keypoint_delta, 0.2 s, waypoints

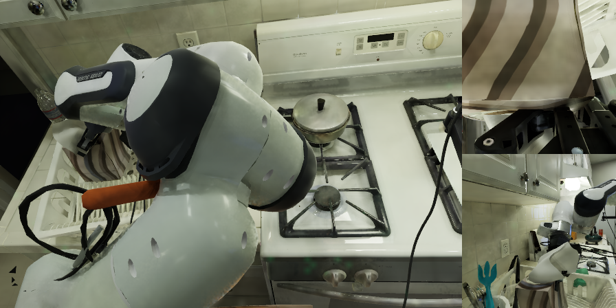R -487 601 540, -70 71 -10, -6 -20 -98, 13. Camera 772, -12 78 62, 99 15 0

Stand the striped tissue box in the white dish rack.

R499518509499497476501501502
